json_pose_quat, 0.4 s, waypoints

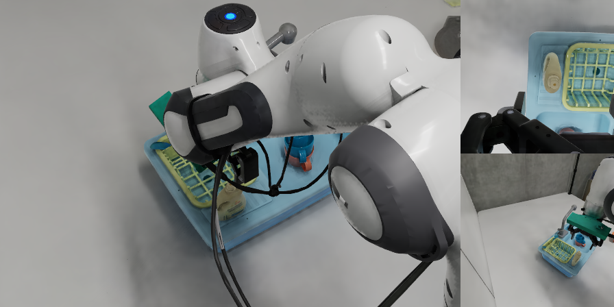R 508 175 257, 0 2 -100, 94 34 1, 88. Camera -176 321 1316, 55 -12 -83, -23 -97 0
{"arm": {"position": [0.508, 0.175, 0.257], "rotation": [0.006, -0.573, -0.819, -0.010], "gripper": 0.088}}

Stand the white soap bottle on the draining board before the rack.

{"arm": {"position": [0.505, 0.171, 0.259], "rotation": [0.004, -0.580, -0.814, 0.005]}}
